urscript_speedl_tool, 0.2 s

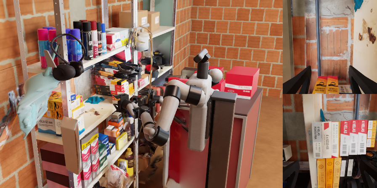R -3 780 2045, -99 0 17, 0 -100 0, 89. L -161 682 1763, -72 0 69, 0 100 0, 56. Base. Camera 825, 0 34 94, 100 0 0

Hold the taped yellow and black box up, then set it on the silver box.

speedl(in_tool([0.000, 0.000, 0.000, 0.00, 0.00, 0.00]), a=5) # right
rq_move(2) # right
speedl(in_tool([0.000, 0.000, 0.000, 0.00, 0.00, 0.00]), a=5) # left
rq_move(97) # left
set_base([0.048, 0.011, 0.00])
